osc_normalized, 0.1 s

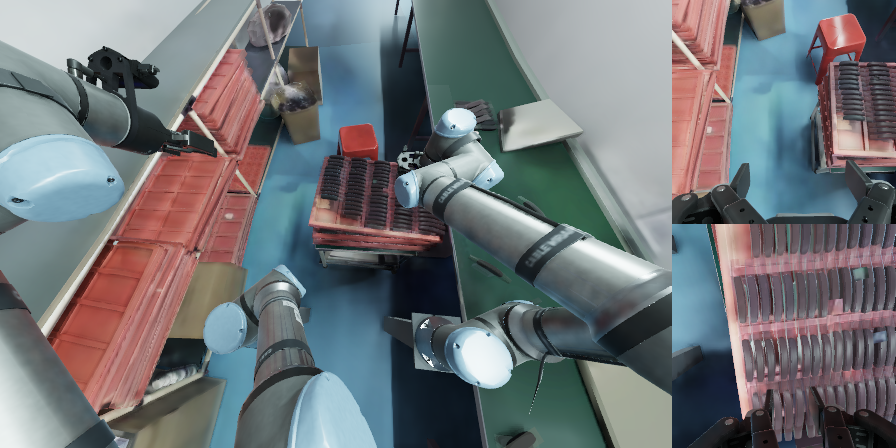R 496 -222 378, 4 -1 -100, 99 -13 4, 35. L 376 372 679, 47 1 -88, 0 -100 -2, 88. Camera 76 4 1009, 39 8 -92, 9 -99 -5

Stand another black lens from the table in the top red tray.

[-0.026, -0.178, 0.015, 0.002, 0.007, -0.005, 0.18, 0.000, 0.000, 0.000, 0.000, 0.000, 0.000, -1.00]
